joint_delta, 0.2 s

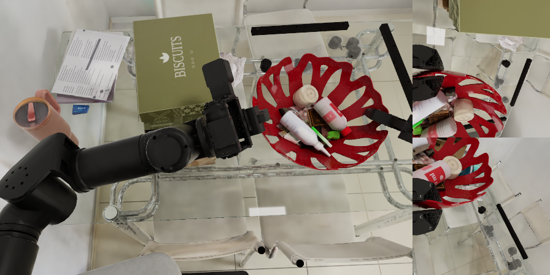R joints -28 -64 -25 -76 -91 89 -4, 499 -519 357, 70 33 -63, -5 -86 -51, 6. L joints -81 0 -74 -87 138 -4 74, 500 -247 360, 50 -43 -75, 1 -87 50, 6. Camera 144 -103 1053, 40 -2 -92, -4 -100 0

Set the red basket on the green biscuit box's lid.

R350468636563325500337494 L445516533528549548502494
